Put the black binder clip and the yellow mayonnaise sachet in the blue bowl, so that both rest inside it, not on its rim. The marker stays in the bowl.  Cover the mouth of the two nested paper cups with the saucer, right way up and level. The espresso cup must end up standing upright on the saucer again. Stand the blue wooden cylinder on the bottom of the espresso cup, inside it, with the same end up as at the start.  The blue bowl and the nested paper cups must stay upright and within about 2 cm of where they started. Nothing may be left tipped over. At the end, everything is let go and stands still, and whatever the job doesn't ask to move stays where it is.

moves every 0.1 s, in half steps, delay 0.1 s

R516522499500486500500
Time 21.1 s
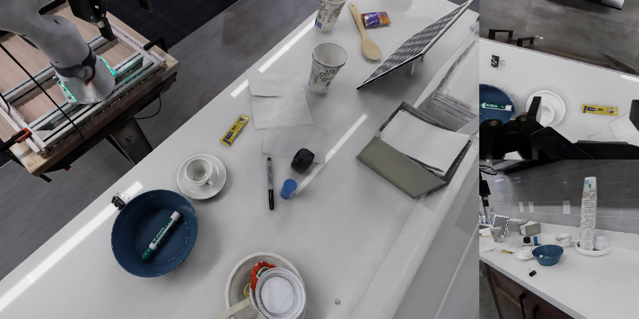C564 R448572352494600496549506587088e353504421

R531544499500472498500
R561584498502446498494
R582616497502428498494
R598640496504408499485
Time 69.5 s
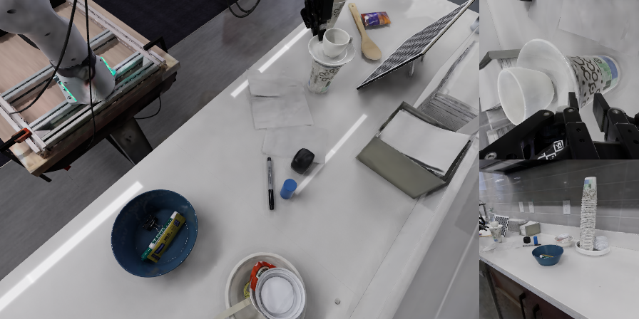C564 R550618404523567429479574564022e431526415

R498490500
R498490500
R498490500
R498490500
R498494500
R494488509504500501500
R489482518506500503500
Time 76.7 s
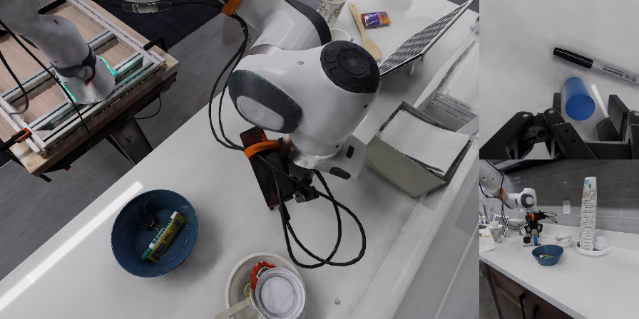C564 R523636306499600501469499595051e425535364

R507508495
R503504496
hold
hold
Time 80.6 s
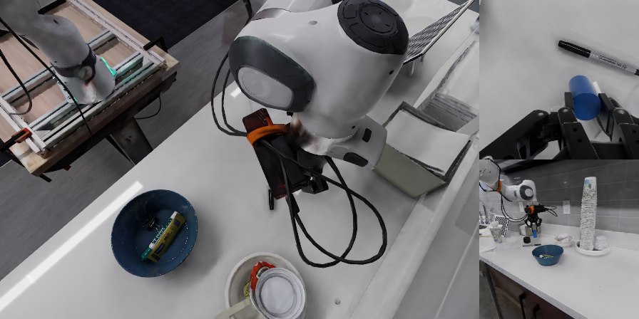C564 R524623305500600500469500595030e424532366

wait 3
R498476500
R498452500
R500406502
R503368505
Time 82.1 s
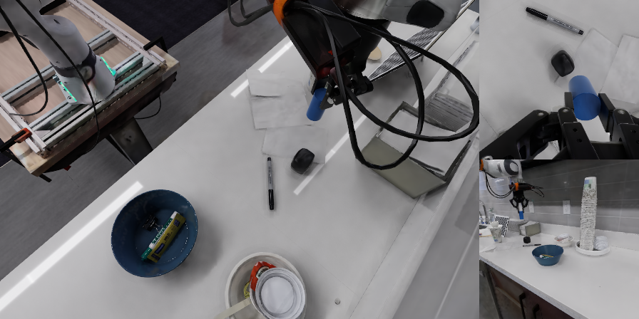C564 R532587330501600502466498594030e422524376

R555504643496506501490
R552506640494508501490
R552504640494508501490
R554506639492508501490
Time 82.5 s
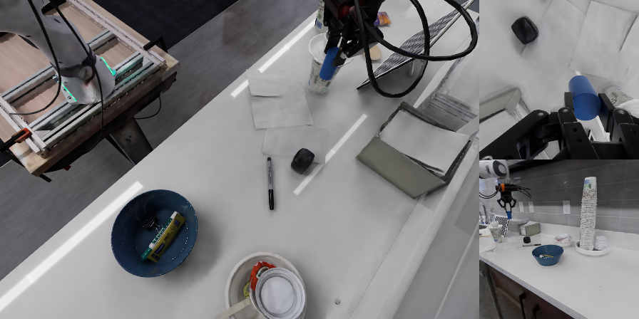C564 R541586355501600503466497594030e425524383

R556508637492508501490
R561510634491506503490
R560512613492506501490
R561514595492508501490
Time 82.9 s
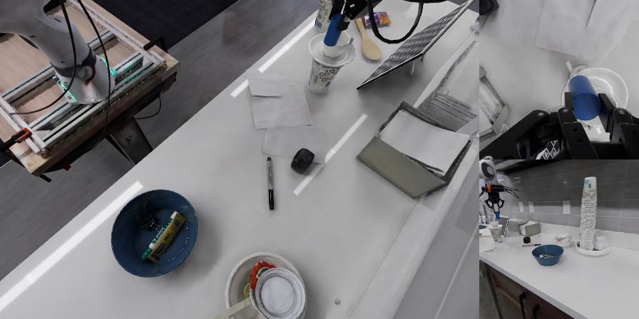C564 R547586380500600504466496594030e428525390

R551518559492508501490
R541520531492508499490
R534516506492508499490
R526512490492508499490
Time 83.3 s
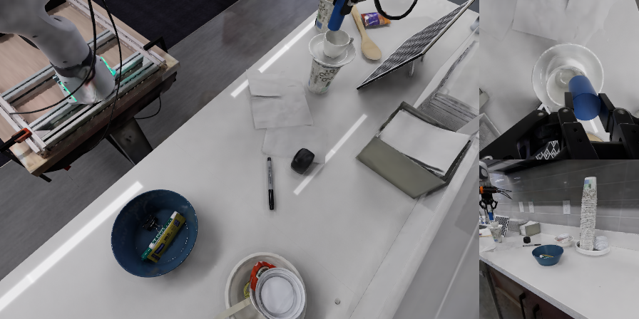C564 R552588392499600504466496594030e433528394

R523506486492508499490
R520504487492506499490
R518504487492506499490
R516504488492506499490
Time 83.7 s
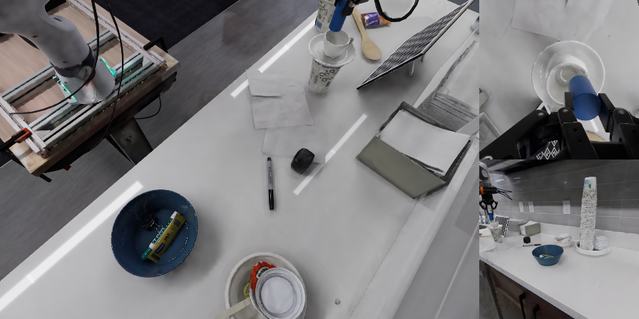C564 R553589392500600503467497594030e434530394

R515506492492506499490
R513504496494504499490
R508502499
hold
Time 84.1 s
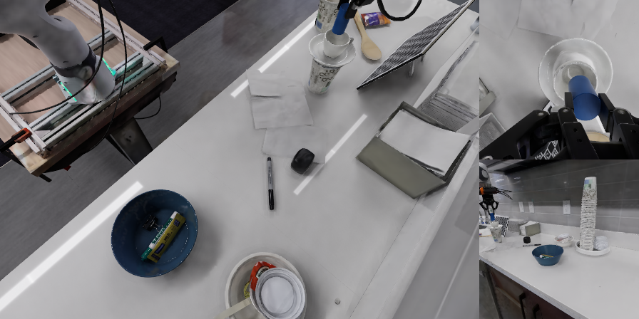C564 R555590391500600500469500595030e435531394

R498496498
R497496495
R496498497
R496500497
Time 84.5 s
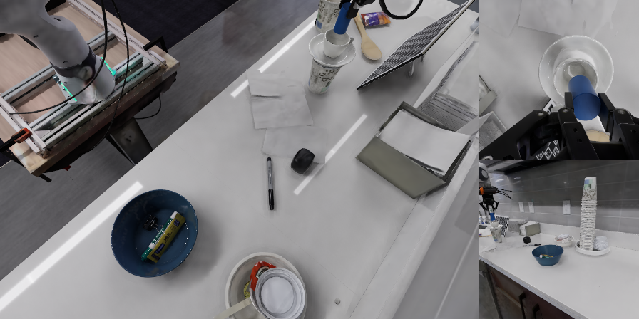C564 R555589391500600500469500595030e436532395

R496500497
R496500499
hold
hold
R496500501
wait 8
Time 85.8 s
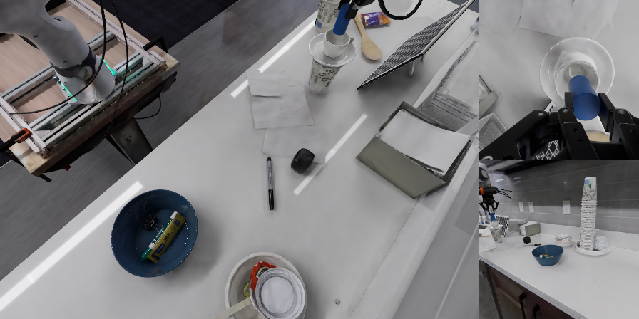C564 R555589391500600499469501595030e436532395

hold
hold
hold
R504522499
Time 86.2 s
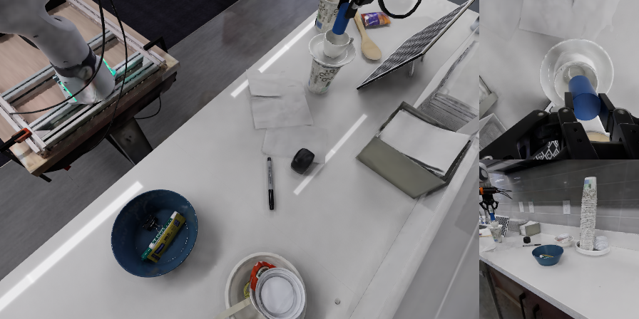C564 R554589391500600499469501595030e435531395

R506540499
R506538499
R504542499
R504538499
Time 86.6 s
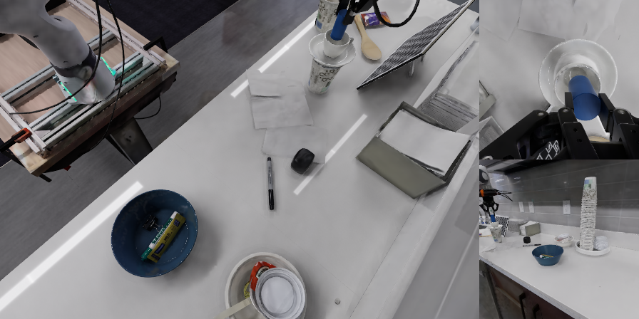C564 R554594391499600499469501595030e435531395

R504536499
R502530498
R502526498
R502522500
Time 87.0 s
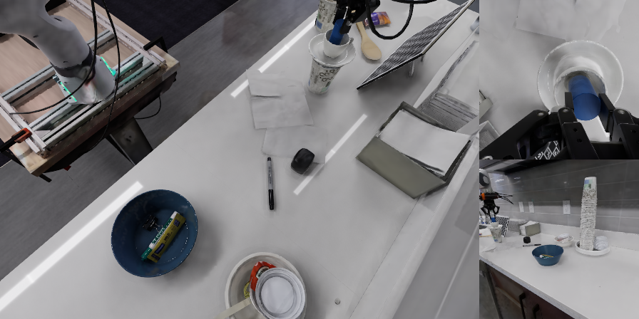C564 R555600390499600499469501595030e435531394

R502518500
R502518500
R502516500
R504514501
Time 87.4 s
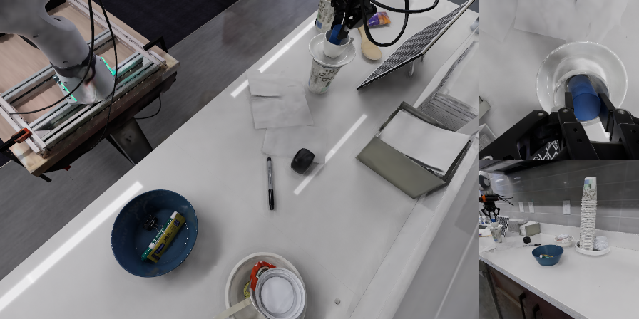C564 R555603390499600499469501595030e435531394

R504508501
R504502501
hold
hold
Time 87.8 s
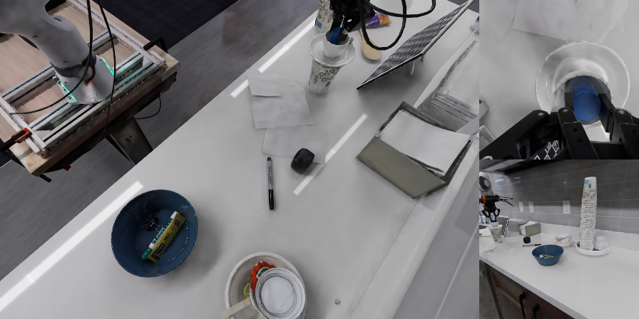C564 R555604390499600499469501595030e435531394

R502500500502500498515
R502500502502500500515
R501500504502500500515
R501500506502500500508
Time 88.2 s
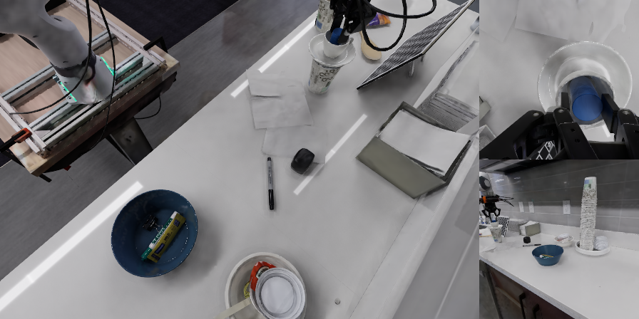C564 R555604390500600499469501595041e435531394

R501500506
R501500504
hold
hold
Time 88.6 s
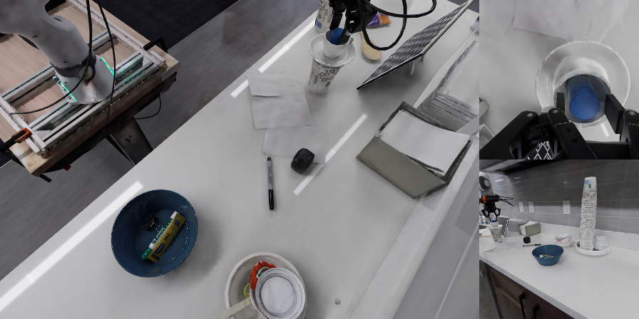C564 R555604390500600499469501595045e435531394

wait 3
R500484500
R500468500
R500448500
R500432500
R500424500
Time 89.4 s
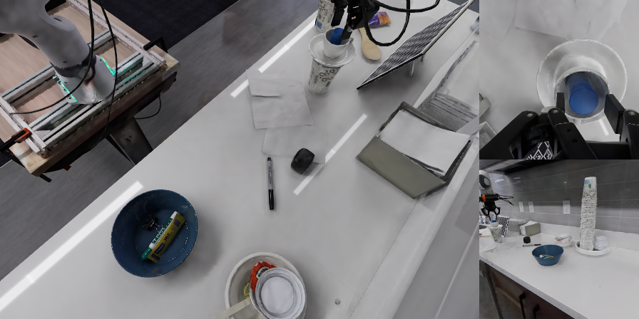C564 R555599390500600500469500595045e435531394

R500424500
R500428502
R502436502
R503458505
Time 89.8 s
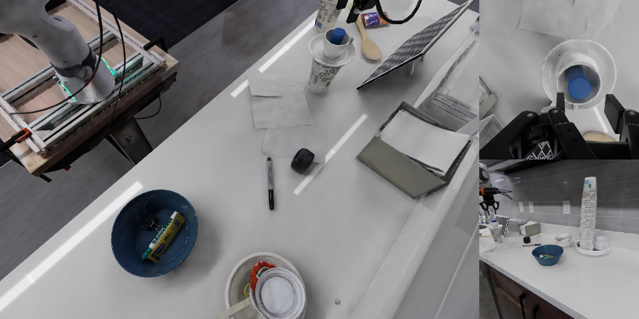C564 R554588390500600500470500595045e435531394

R508478503
R508494503
R510502502
R510504502
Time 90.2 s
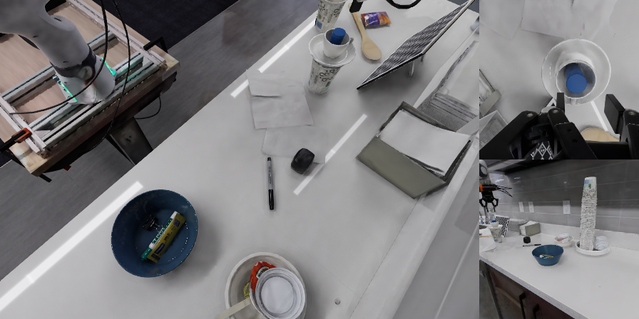C564 R554585390500600500470500595045e436531395

R508504501
R508502501
R506500499
R503498496
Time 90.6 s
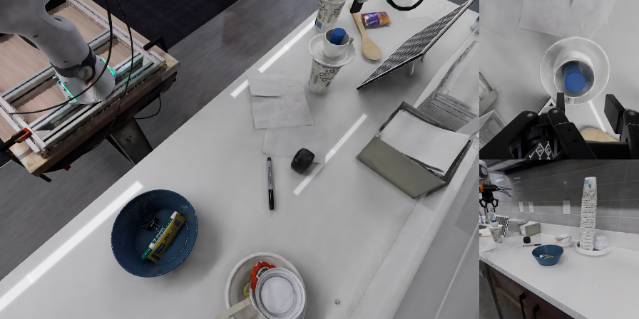C564 R555585391500600501469499595045e437533395

R501498494
R499498496
R499498496
hold
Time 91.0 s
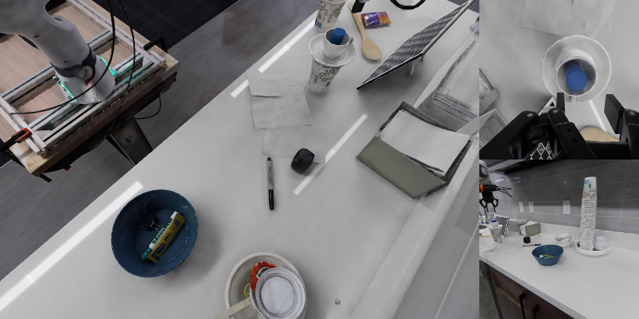C564 R555585391500600500469500595045e437534395

hold
hold
hold
hold
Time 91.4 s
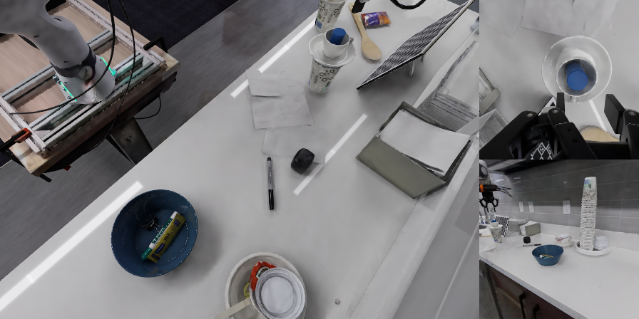C564 R555585390500600500469500595045e437534395

hold
hold
hold
hold
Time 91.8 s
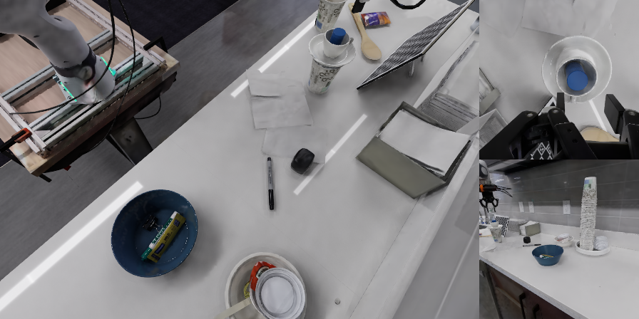C564 R555585390500600500469500595045e437534395

hold
hold
hold
hold
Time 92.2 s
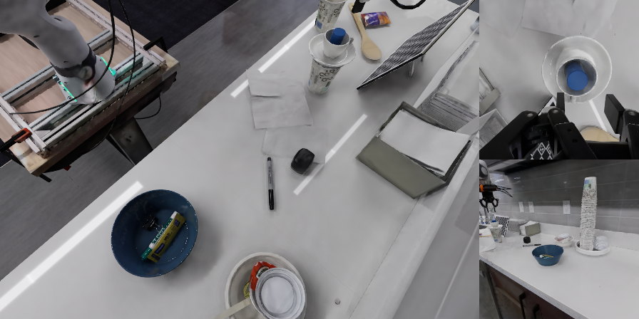C564 R555585390500600500469500595045e437534395

done
